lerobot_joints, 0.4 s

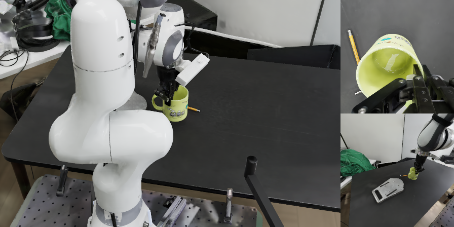R joints 14 5 -19 -149 5 155 -76, 440 -38 130, 1 1 -100, -92 40 -1, 6. Camera -598 -236 1045, 72 13 -68, 18 -98 0
{"j1.pos": 14.5, "j2.pos": 4.5, "j3.pos": -18.9, "j4.pos": -149.4, "j5.pos": 5.3, "j6.pos": 155.1, "j7.pos": -75.8, "grip.pos": 7}

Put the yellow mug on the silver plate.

{"j1.pos": 17.6, "j2.pos": 6.8, "j3.pos": -10.2, "j4.pos": -143.2, "j5.pos": 3.3, "j6.pos": 150.4, "j7.pos": -111.9, "grip.pos": 0}
